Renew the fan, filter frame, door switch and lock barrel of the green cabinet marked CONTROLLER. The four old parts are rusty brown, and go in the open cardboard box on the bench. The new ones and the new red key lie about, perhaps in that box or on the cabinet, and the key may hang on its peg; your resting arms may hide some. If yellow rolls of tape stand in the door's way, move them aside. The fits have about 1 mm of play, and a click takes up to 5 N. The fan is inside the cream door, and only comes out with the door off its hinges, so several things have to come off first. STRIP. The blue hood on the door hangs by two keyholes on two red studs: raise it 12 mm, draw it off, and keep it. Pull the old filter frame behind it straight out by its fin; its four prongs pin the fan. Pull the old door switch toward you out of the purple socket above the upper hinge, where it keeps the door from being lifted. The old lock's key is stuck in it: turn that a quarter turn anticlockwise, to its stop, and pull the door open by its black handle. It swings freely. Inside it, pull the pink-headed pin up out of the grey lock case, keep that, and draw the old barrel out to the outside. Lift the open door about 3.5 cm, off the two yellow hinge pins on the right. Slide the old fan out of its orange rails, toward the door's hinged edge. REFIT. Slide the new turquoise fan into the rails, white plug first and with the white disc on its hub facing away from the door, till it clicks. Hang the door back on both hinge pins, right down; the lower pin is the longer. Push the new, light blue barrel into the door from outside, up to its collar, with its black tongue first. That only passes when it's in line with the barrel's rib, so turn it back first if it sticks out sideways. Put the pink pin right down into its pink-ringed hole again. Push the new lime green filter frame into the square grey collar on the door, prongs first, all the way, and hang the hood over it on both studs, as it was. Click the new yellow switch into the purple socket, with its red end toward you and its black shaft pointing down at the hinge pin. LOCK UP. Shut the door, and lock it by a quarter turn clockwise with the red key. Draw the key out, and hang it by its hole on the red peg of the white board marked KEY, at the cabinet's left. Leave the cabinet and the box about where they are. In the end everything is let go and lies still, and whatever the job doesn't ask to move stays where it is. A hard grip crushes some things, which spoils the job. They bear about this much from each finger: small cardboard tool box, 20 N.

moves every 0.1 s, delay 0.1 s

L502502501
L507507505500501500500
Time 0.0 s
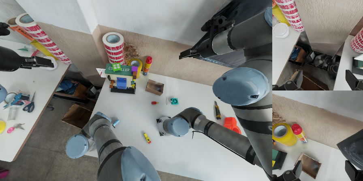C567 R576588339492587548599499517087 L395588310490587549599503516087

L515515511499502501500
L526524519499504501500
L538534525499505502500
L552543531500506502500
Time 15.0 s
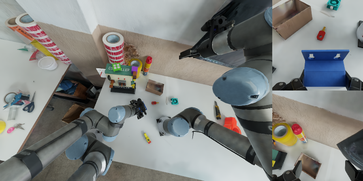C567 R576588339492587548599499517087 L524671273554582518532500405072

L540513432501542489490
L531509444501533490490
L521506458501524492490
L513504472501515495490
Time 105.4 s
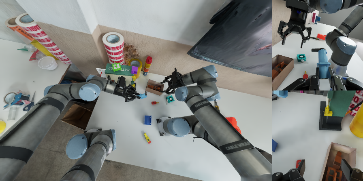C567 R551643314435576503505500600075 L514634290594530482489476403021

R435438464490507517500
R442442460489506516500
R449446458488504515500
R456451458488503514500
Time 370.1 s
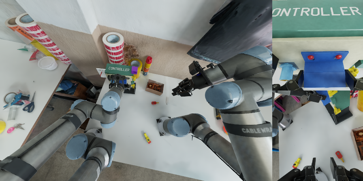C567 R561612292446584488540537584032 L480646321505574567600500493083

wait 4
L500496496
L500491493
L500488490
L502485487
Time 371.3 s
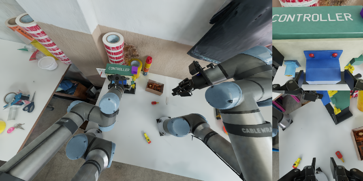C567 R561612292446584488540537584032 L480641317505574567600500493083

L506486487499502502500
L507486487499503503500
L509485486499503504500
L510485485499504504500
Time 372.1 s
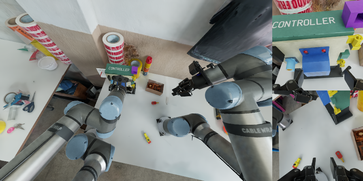C567 R561612292446584488540537584032 L484634310504576565599505488083

L509484484499504504500
L508486486499503504500
L508486485499503504500
L508486485499503504500
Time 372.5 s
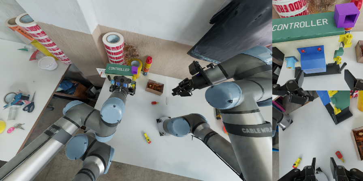C567 R561612292446584488540537584032 L486631307503576565599508485083

L507486485499503504500
L506489489499503503500
L504493492
L502496495
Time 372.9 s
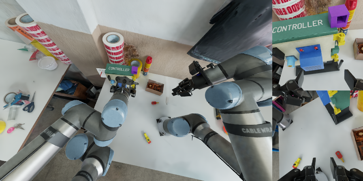C567 R561612292446584488540537584032 L488628304503577564598511483083

L501498497
hold
hold
L503502500500501501500
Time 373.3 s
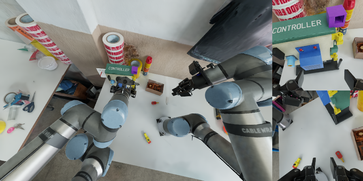C567 R561612292446584488540537584032 L488627304503577564598511482083

L511507501498506502500
L524516502495513504500
L539526503492522506500
L554536502489531508500
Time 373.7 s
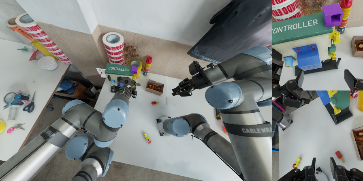C567 R561612292446584488540537584032 L491629304505579562596513475083

L567546500487539509500
L577554497485546509500
L584560492485551509500
L587564487485554507500
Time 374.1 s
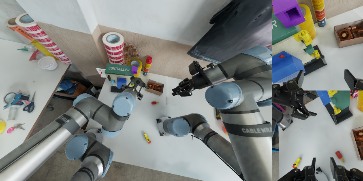C567 R561612292446584488540537584032 L507640304517586548581515444083

L587566482486555505500
L584566478487555502500
L579563476488552499500
L571559475490548497500
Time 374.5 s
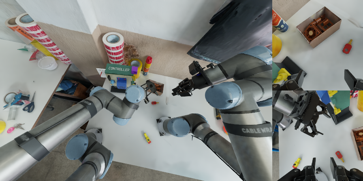C567 R561612292446584488540537584032 L528656300531591526547509412083

L561552475492542496500
L550543478494534495500
L536532483495525496500
L523520489497516497500
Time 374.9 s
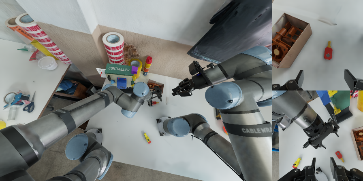C567 R561612292446584488540537584032 L543668294540591507514501401083

L513512494498509498500
L507506497499505499500
L503504499
L502502499
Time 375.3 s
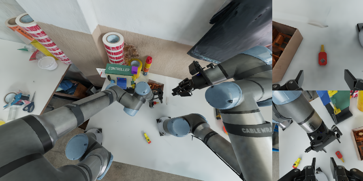C567 R561612292446584488540537584032 L546670293542591503508500400083

L501502500
hold
hold
hold
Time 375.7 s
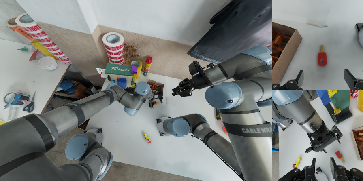C567 R561612292446584488540537584032 L546671293542591503507500400083

hold
hold
L502505500500500500470
L504511499500500499470
L506515498500500499470
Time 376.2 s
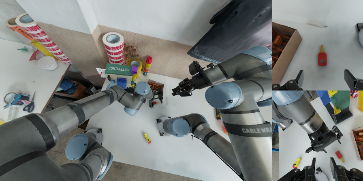C567 R561612292446584488540537584032 L546671294542591503507500400083

L507519498
L508521497499501499482
L509522498
L509523498
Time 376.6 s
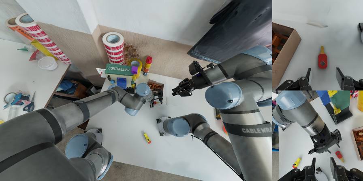C567 R561612292446584488540537584032 L548676293543590503507500400053

L507518498
L508518499
L509518499
L510520500
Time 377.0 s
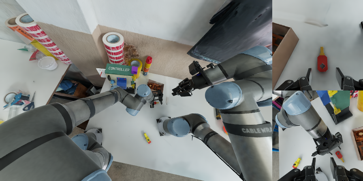C567 R561612292446584488540537584032 L550680293543590502506499400053

L508516500
L508517500
L508517500
L507515500
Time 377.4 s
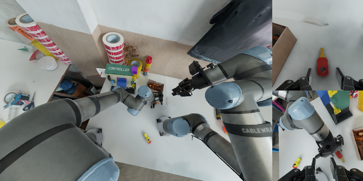C567 R561612292446584488540537584032 L552684293543590502506499400053

L507515500
L507515500
L506512500
L505510500
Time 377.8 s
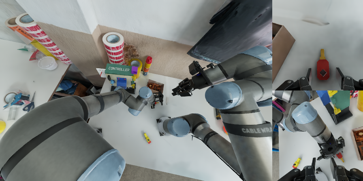C567 R561612292446584488540537584032 L554688293543590502506499400053

L504508500
L503506500
L502504500
L501502500500500500460
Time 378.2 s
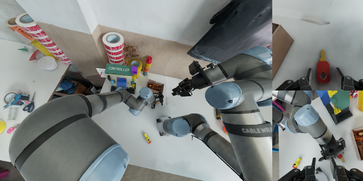C567 R561612292446584488540537584032 L555690293543590502506499400053

L500501500500500500460
L500501499500500500460
hold
L500500499500500500460
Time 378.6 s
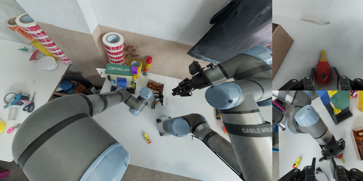C567 R561612292446584488540537584032 L555690293543590502506499400028

L500500499500500500472
L499500499500500500472
L499500500500500500472
hold
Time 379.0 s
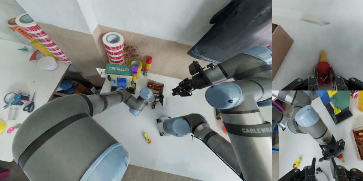C567 R561612292446584488540537584032 L555690293543590502506499400027

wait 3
L499496500
L500491500
L500485500
L500480501
L501481502
L501481502
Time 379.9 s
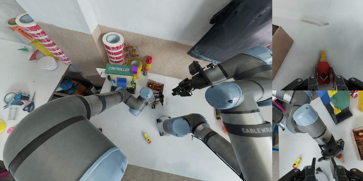C567 R561612292446584488540537584032 L555687293543590502506499400027

L501481502
L501485502
L501489502
L501493502
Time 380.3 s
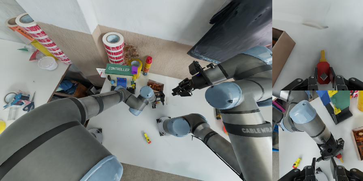C567 R561612292446584488540537584032 L555684293543590502506499400027

L501495502
L501497501
L500498501
hold
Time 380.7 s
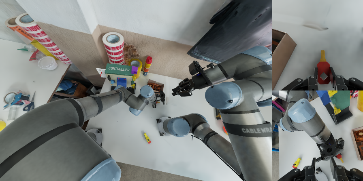C567 R561612292446584488540537584032 L555682293543590502506499400027

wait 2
L495500500499499500490
L483498500496498500490
L464495499492495501490
L442491496486492501490
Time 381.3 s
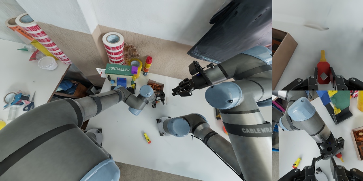C567 R561612292446584488540537584032 L553682294543590501507498400027

L422486491480489501490
L409482482475485499490
L402479472471482496490
L403477461469479493490
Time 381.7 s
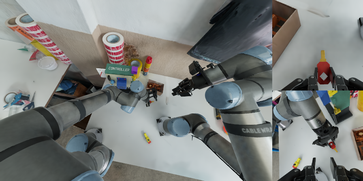C567 R561612292446584488540537584032 L534678291544589490517481403027

L411476452468476490490
L424477447468474487490
L439478446470473485490
L454480450473473484490
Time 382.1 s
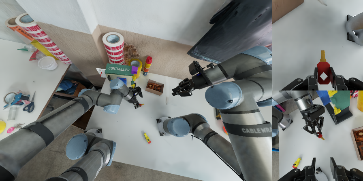C567 R561612292446584488540537584032 L513672280554581477532455417027

L468483457477475484490
L480487466482479486490
L488491476487484489490
L494495485492489493490
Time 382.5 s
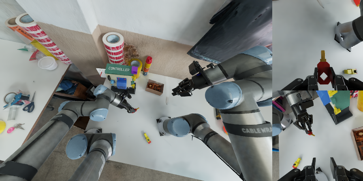C567 R561612292446584488540537584032 L505668270569569476540437434027

L497498491495494496490
L499499495497497498490
L500500497
L500500498
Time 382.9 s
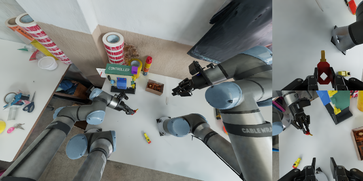C567 R561612292446584488540537584032 L504667268572565477541433438027

hold
hold
L498501501499499499490
L493501506496496498490
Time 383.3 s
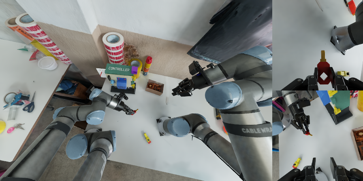C567 R561612292446584488540537584032 L504667268573565477541432439027

L485500513492492495490
L476499522486487492490
L467495531481481488490
L458489539478476483490
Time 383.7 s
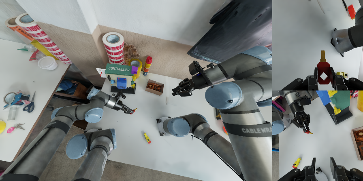C567 R561612292446584488540537584032 L500667271577559478542426448027

L450481546476471478490
L443474552476467473490
L437466556478464470490
L431460559481461467490
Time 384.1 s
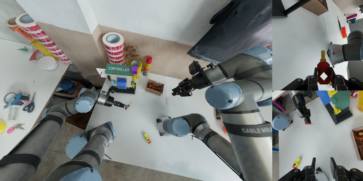C567 R561612292446584488540537584032 L488663282591540488536410474027

L426456558484461467490
L424455555488461468490
L426457549491464471490
L433463540494470476490
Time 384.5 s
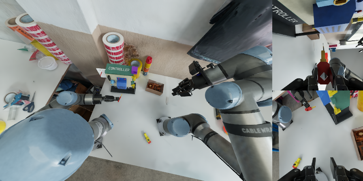C567 R561612292446584488540537584032 L471653295598514516515401495027

L447472530496477482490
L464481519498485488490
L478489511499491493490
L488494506500496497490
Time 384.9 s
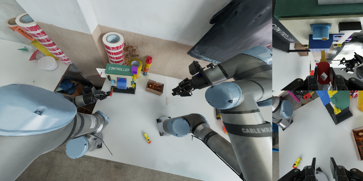C567 R561612292446584488540537584032 L459646301594500534500400499027

L494498503
L497499502
hold
hold
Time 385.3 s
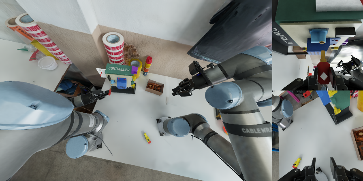C567 R561612292446584488540537584032 L458646302594499535499400499027

hold
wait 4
L501501502
L501501504501499500490
L501501505
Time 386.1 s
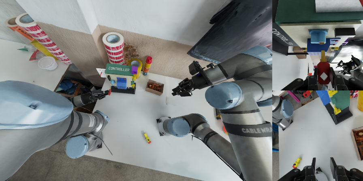C567 R561612292446584488540537584032 L458646302594499535500400499027

L501501506
L501501507502499500490
L501501507
L501501506
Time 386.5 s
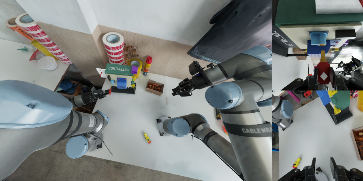C567 R561612292446584488540537584032 L458646304593499536500400498027

L501501506
L500501505
L500501505501500501490
L500501505
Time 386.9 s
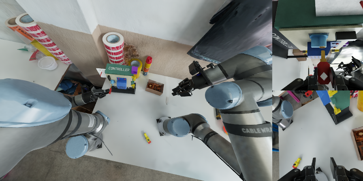C567 R561612292446584488540537584032 L458646305593499536500400497027

L500500505
L500500505
L500500504
L500500504
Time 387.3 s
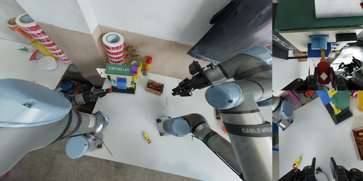C567 R561612292446584488540537584032 L458646306593499536501400497027

L500500503
L500500504
L500500504
L500500503
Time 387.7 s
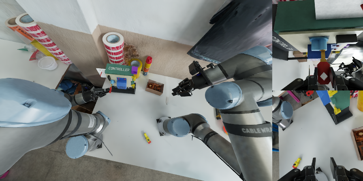C567 R561612292446584488540537584032 L458646307593499536501400496027

L500500503
L500500503
L500500503
L500500502
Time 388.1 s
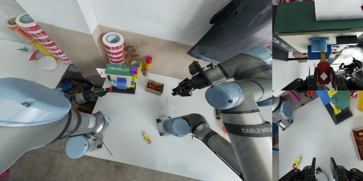C567 R561612292446584488540537584032 L459646308593499536501400496027

hold
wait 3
L501500502
L501500503500499499490
L501500504
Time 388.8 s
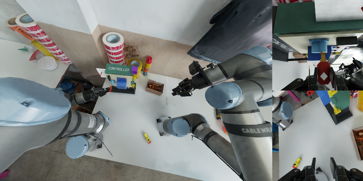C567 R561612292446584488540537584032 L459646308593499536501400496027

L501500504
L501500505
L501500505
L501500504
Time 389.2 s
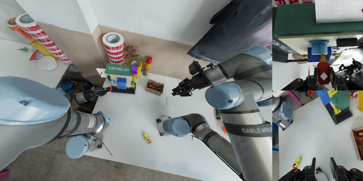C567 R561612292446584488540537584032 L459646310593499536500400496027

L501500504
L500500503
L500500503
L500500504
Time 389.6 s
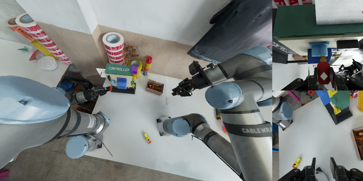C567 R561612292446584488540537584032 L459646310593499537500400496027

L500500504
L500500504
L500499504
L500499504
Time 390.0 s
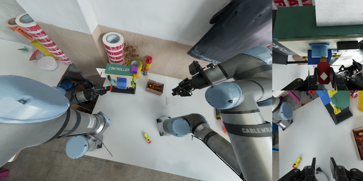C567 R561612292446584488540537584032 L459646311593498536500400496027

L500499504
L501500503
L501500502
hold
